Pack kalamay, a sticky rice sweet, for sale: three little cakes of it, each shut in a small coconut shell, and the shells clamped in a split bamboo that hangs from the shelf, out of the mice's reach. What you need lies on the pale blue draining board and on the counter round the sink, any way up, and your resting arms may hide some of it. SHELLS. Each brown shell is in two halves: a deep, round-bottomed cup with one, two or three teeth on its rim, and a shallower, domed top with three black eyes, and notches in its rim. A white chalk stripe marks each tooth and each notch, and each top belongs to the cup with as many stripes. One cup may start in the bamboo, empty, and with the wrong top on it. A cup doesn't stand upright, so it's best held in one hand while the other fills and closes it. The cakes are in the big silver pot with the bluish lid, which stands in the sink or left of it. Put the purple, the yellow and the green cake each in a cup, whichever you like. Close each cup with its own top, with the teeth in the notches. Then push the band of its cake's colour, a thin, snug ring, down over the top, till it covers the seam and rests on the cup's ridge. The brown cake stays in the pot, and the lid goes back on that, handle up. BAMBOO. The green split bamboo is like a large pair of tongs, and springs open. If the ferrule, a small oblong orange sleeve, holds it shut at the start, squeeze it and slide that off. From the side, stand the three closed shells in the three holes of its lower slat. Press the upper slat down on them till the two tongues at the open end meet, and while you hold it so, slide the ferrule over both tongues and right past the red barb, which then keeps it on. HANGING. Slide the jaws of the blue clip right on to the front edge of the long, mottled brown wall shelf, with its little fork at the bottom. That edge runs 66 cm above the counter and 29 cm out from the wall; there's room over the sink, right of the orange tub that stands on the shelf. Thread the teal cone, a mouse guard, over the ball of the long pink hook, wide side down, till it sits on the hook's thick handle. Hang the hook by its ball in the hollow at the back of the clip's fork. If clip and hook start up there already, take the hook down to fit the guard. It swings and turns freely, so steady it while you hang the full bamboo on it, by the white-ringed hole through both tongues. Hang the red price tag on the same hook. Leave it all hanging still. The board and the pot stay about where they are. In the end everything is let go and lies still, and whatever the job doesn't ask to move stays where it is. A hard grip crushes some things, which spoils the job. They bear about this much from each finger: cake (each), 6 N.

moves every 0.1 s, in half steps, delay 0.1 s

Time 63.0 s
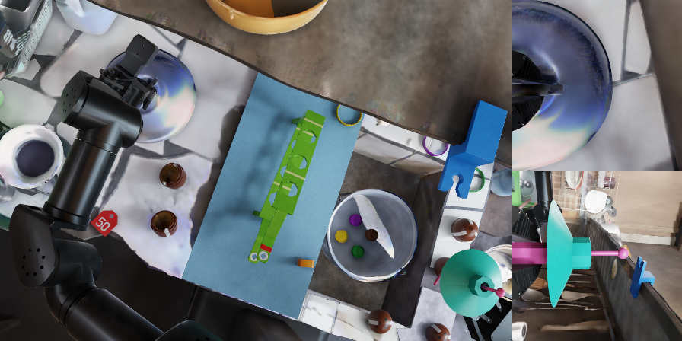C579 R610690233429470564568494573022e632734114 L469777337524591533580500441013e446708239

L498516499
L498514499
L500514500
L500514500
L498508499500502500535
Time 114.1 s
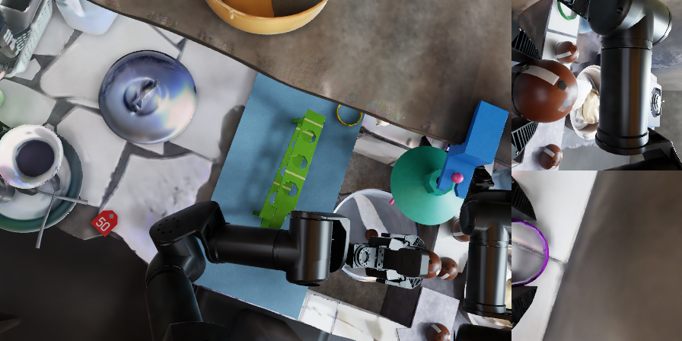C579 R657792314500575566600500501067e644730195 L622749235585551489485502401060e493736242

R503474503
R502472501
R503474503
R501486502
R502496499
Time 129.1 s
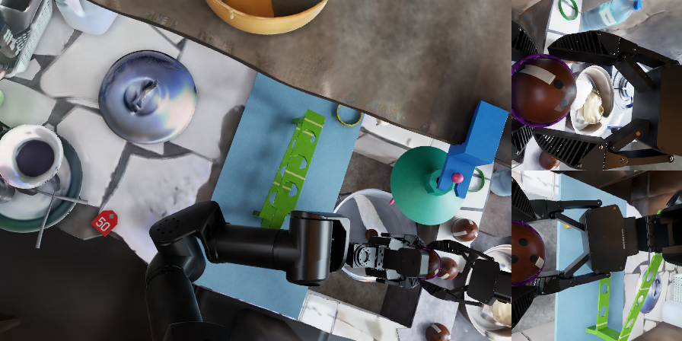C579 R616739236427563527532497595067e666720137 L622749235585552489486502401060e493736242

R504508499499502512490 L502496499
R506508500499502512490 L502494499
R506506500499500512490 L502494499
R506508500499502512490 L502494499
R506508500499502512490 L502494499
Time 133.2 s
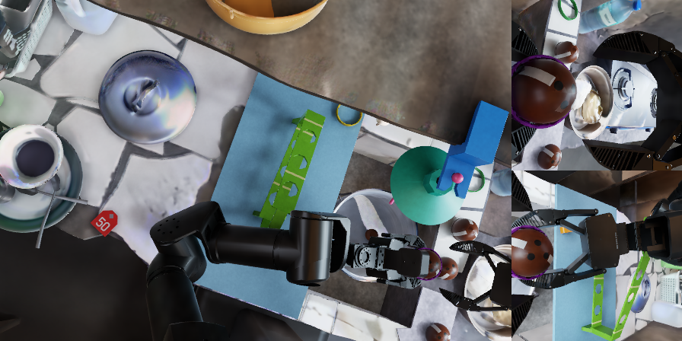C579 R622733235425562524532501595082e670713136 L622748235585551489486502401060e493737241

R485512502495496480500
R485510500496496483500
R487512503496498483500
R485512502496498484500
R492508500497498489500
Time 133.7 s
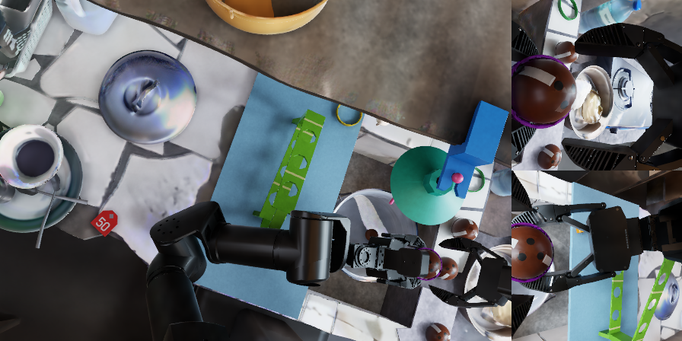C579 R619737235436574520530500595082e674707141 L622748235585551489486502401060e493737241

R492506500498498493500
R491508502
R491508502
R496506501
R494506500
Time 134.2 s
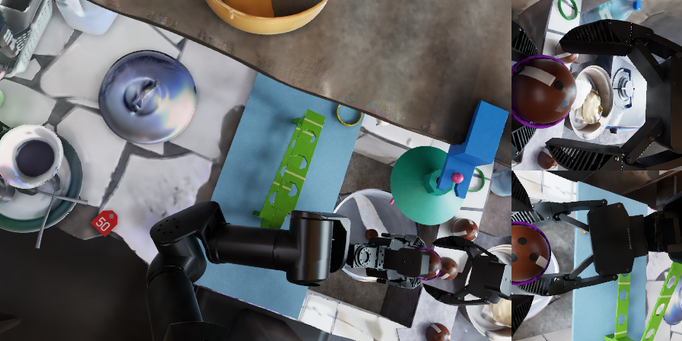C579 R617738236438576519530501595082e676706144 L622748235585551489486502401060e493737241

R493506502
R491506502
R494506500
R496504501
R496502499500500500460
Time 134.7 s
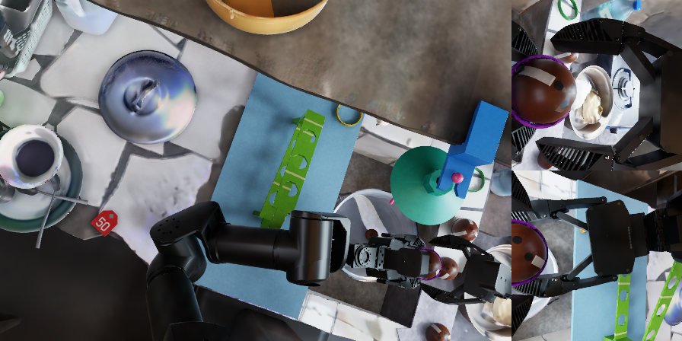C579 R616740236438576519530500595082e675707144 L622748235585551489486502401060e493737241

R498502499500500500460
R498500499500500500460
R498500499500500500460
R498500499500500500460
R498500499500500500460
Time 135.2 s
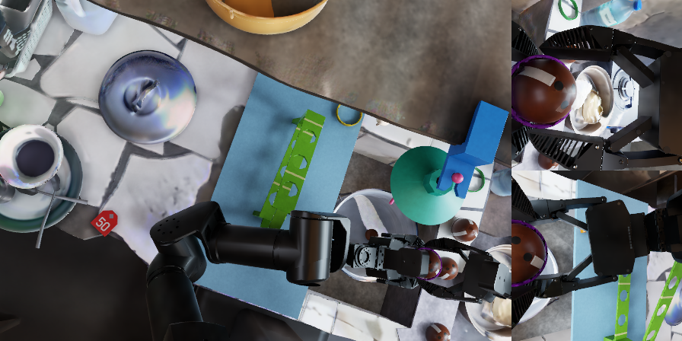C579 R616740236438576519530500595067e675707144 L622749235585552489486502401060e493737241

R500498500503500505490
R500494500508500510490
R504494499509502513490
R506494500509502515490
R506494502509502515490
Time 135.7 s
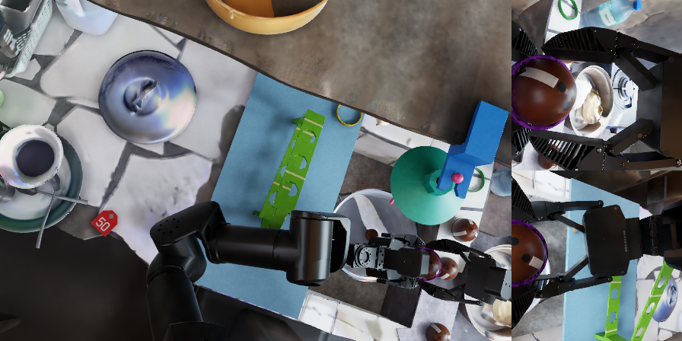C579 R616738236432570523530497595067e673710140 L622748235585551489486502401060e493737241

R504494499509502515490
R505498497504502507490
R507502498
R508500500
R508500500
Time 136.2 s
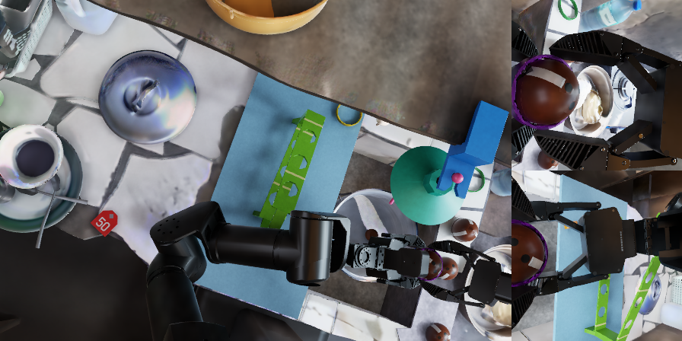C579 R616738236429565526531496595067e670713136 L622748235585551489486502401060e493737241

R506500500
R506500500
R506500500
R506500500
R506502502
R504502501
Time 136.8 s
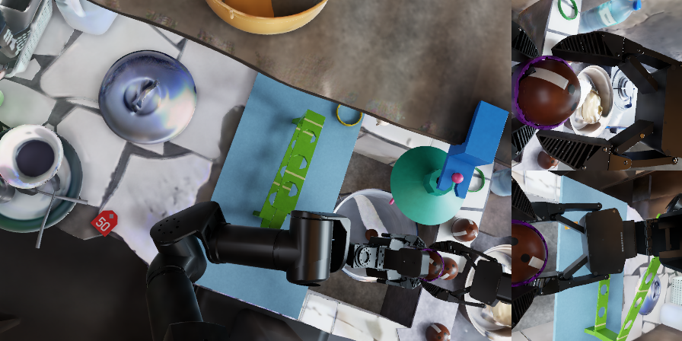C579 R617738236428565526531495595067e670713136 L622748235585551489486502401060e493737241

R504502501
R504502501
R504502501
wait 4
R506500502500502500490
R506500502499504502490
R508502502499506502490
R508504502499506502490
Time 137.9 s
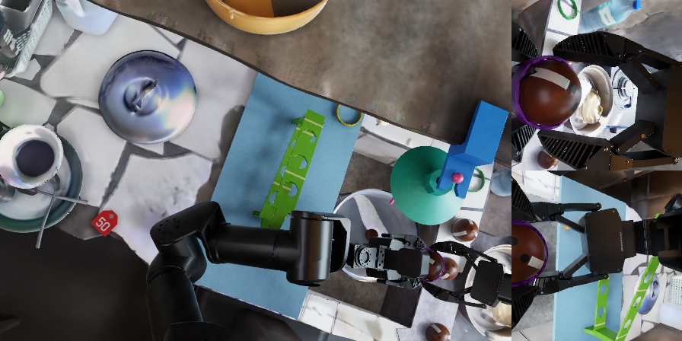C579 R617737235428564527532496595067e670713135 L622749235585551489486502401060e493737241

R510504503499506502490
R510504503499506502490
R510504503
R510504503
R510504503
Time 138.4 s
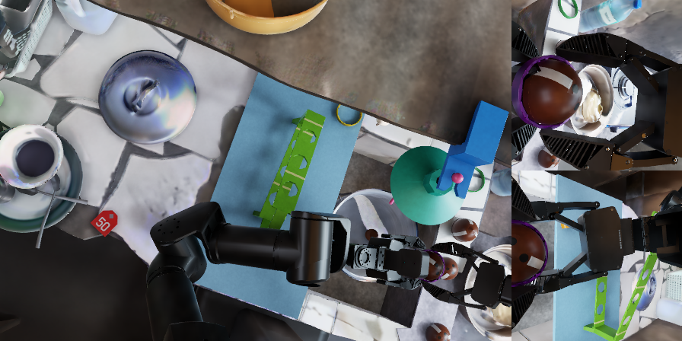C579 R617737235427562528534496594067e669714134 L622749235585552488485502401060e493737241

R508504502
R508504502
R507504504
R507504504
R507504504
R508504502
R508504502
R508504502
R507504504
R505504503
R503504503
R503504503
R501504504501504498490
R499504504
R499504502501502496490
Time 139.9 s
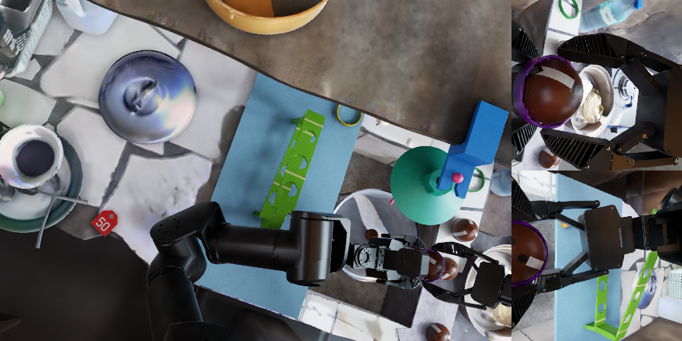C579 R617738236428562530535496594067e669714134 L622749235585552489486502401060e493737241

R498504501499502496490
R498506501
R498506501499500496490
hold
hold
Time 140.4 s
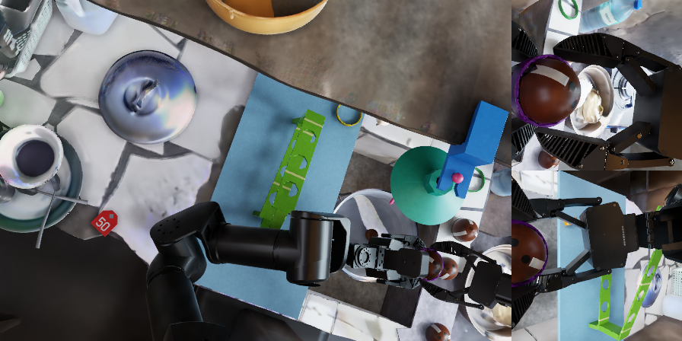C579 R617739236430565530536496593067e669714134 L622749235585552489486502401060e493737241

hold
hold
R500504500500504494490
R500506500499508487490
R496502499500506492490
R501500498
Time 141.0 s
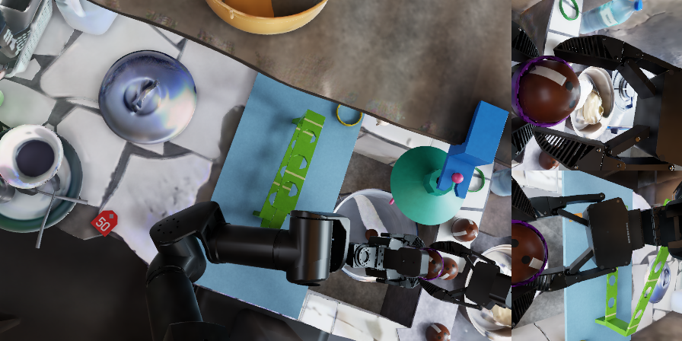C579 R617739236435569532539494592067e670713134 L622749235585552489486502401060e493737241

R501500498500504500490
R502500499
R502502499499504502490
R504502499
hold
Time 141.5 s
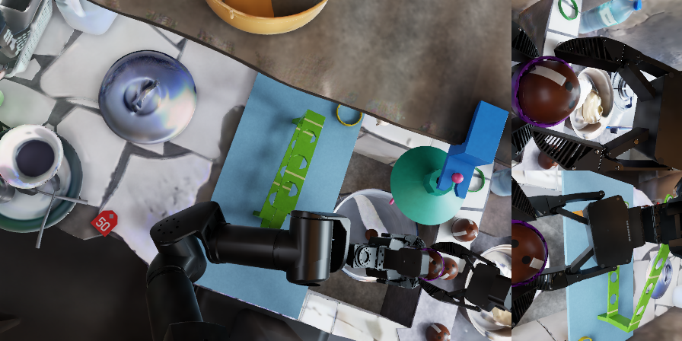C579 R618739236435568534541494591067e669713133 L622749235585552489486502401060e493737241

hold
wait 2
R502500501500502508490
R502496501502502515490
R504496501502500517490
R504496499502500515490
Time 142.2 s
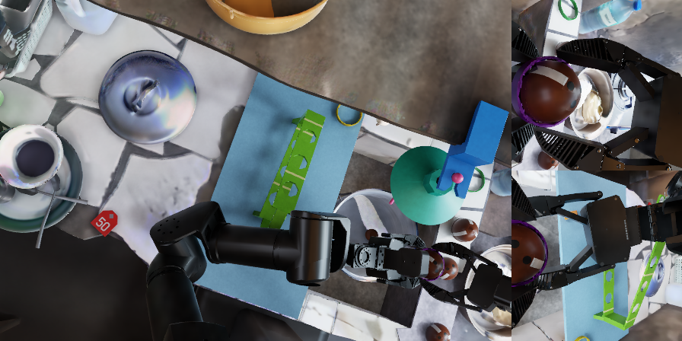C579 R618739236430563535542496591067e666716132 L622748235585551489486502401060e493737241

R504498499503500513490
R504500499503500513490 L498504499
R504500499503500521490 L498504499
R504500501503500528490 L498504501
R502500501503500519490 L500504500
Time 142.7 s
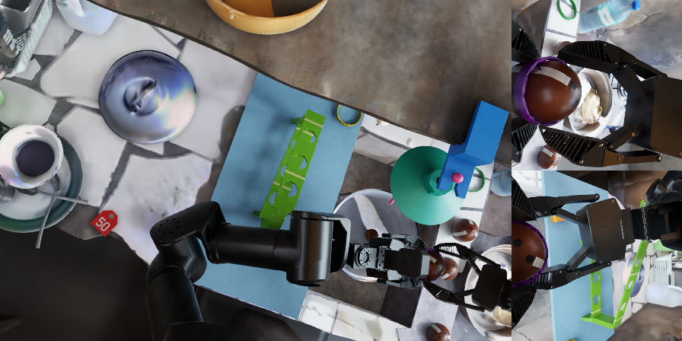C579 R619739236421550536542501591067e662720129 L622748235585551489486502401060e493737241

R500498500502500507490
hold
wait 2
R498502499
R498506501501498504490
R496510501500498506490
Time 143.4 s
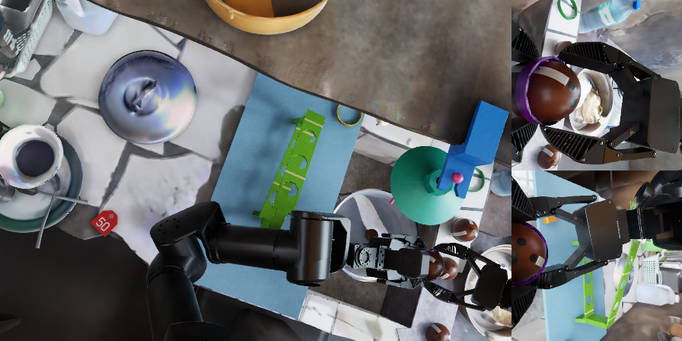C579 R619739236419547536542501591067e660723129 L622749235585552489486502401060e493737241

R496510501500500506490
R498506501
R498504499
R498504499499500502516 L501496498
R498502499499500502516 L500496500
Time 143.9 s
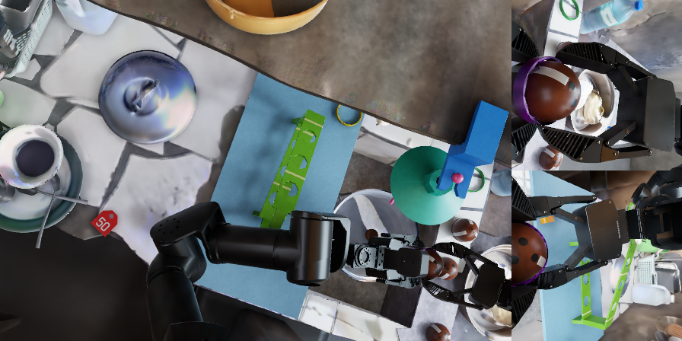C579 R618740236418544537542502591067e659724129 L622749235585552489486502401060e493737241

R498502499500500500514 L500496500
R499500498500500500507
hold
hold
hold
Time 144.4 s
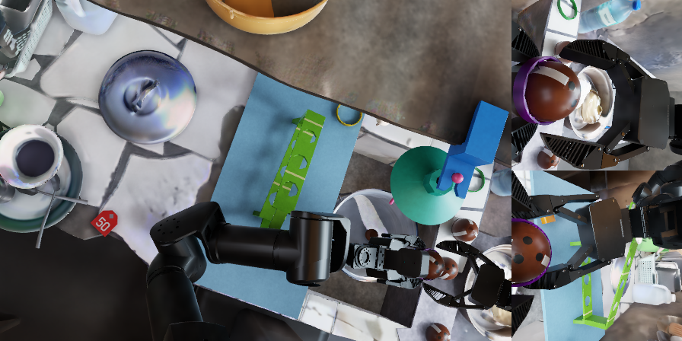C579 R618741236418544537542502591082e659724129 L622748235585551489486502401060e493737241

hold
R507490498
R514482495
R510486494
R510486494
R515482491
R512486495
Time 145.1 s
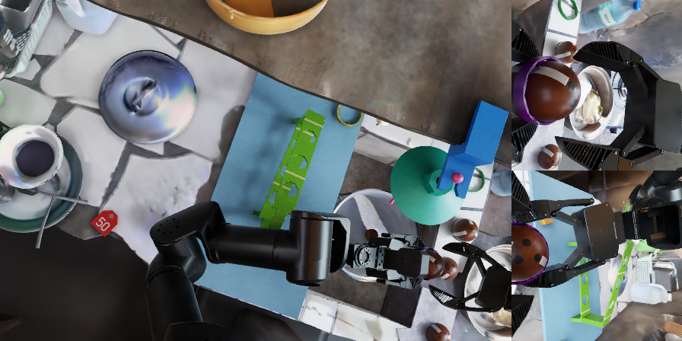C579 R621736235418544537542502591082e660723128 L622748235585551489486502401060e493737241

R512486495
R514482493
R512486495
R512486495
R514482493
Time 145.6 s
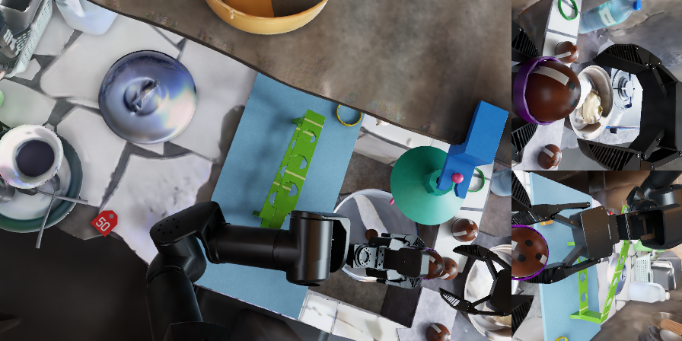C579 R624733234418544537542502591082e661722128 L622748235585551489486502401060e493737241

R512488495
R505496497
hold
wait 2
L500498508499500498490e496500499
L497490534493496494490e485502494
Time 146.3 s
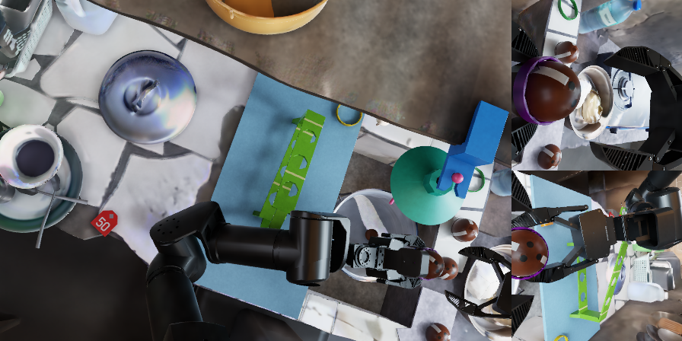C579 R625731233418544537542502591082e661721128 L622748235585551488485501401060e491737241

L490482578489488487490e470506488
L476474618487482480490e454508480
L452476647487480478490e441506472
L423474668492480475490e432504468
L390478678500480475490e425500464
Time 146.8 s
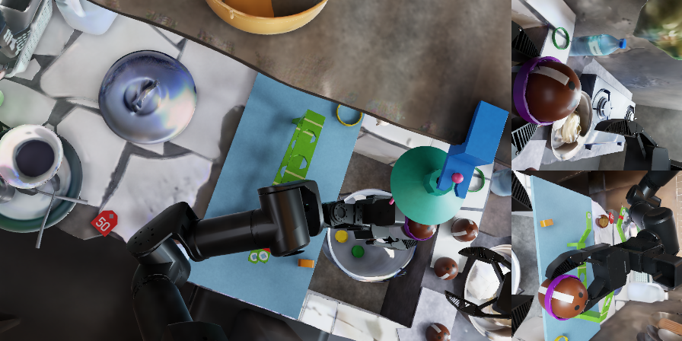C579 R625731233418544537542502591082e661721128 L613741264594534494496493400060e480737236

L358484672507480479490e421494461
L336488656514484487490e422488459
L324492630520488493490e427484462
L322492603523492498490e433480464
L334498573522496504490e440478468
